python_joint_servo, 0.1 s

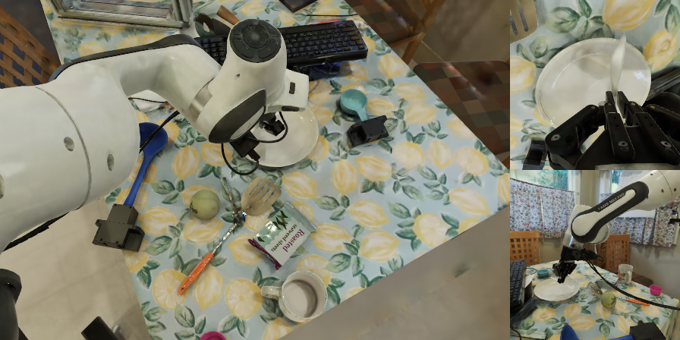R joints 7 53 -1 -73 14 141 8, 809 104 84, 24 16 -96, 15 97 19, 8. Camera 462 -176 717, 34 29 -89, 66 -75 0
arm.servo_j([0.120, 0.931, -0.025, -1.269, 0.240, 2.468, 0.135])
arm.gripper.move(0.008)

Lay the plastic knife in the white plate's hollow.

arm.servo_j([0.180, 1.034, -0.109, -1.130, 0.251, 2.489, 0.396])
arm.gripper.move(0.000)
